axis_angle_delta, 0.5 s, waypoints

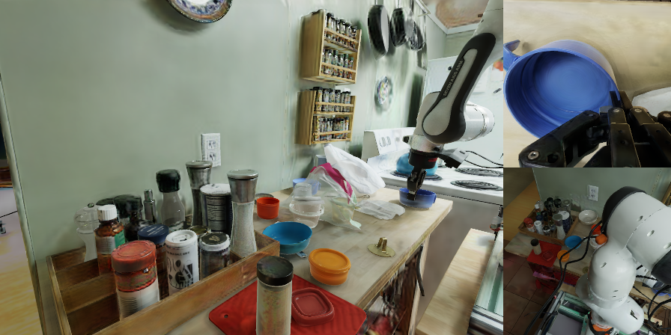R 300 -192 46, 14 -9 -99, -2 100 -9, 3. Camera 63 758 303, 74 -65 -19, -66 -75 1

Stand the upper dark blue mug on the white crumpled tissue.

position: 0.0 0.6 -0.2; rotation: -0.20 -0.98 0.06 1.2; gripper: 2.8
